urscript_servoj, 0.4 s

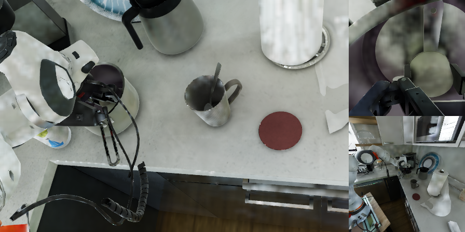R joints 3 28 -5 -97 -4 137 27, 719 -37 30, 18 -9 -98, 46 89 1, 52. Camera 168 -322 701, 53 17 -83, -28 -89 -35
servoj([0.0453, 0.4926, -0.0894, -1.6909, -0.0617, 2.3884, 0.4752])
rq_move(103)

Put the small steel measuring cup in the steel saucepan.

servoj([0.0453, 0.4926, -0.0894, -1.6910, -0.0613, 2.3884, 0.4727])
rq_move(66)
